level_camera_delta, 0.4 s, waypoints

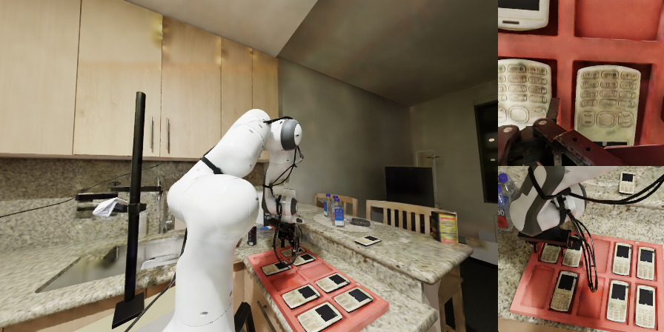R 212 438 803, -5 100 -1, -43 -1 90, 86. Camera 467, 0 -5 100, 100 1 0

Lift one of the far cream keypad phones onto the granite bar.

R511502499501501494501
